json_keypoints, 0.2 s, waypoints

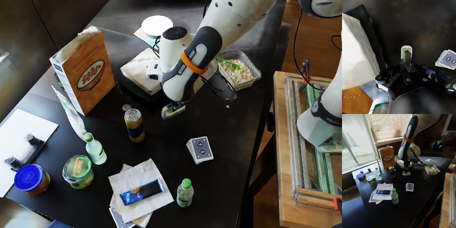R 509 -44 47, 0 1 -100, -70 71 0, 20. Camera 416 534 856, 10 -55 -83, -99 -17 0
{"arm": {"points": [508.3, -45.2, 167.4, 522.8, -58.0, 47.3, 494.9, -29.9, 47.5]}}

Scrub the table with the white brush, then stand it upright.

{"arm": {"points": [505.7, -63.2, 165.4, 512.2, -70.6, 45.4, 498.0, -56.6, 45.4]}}
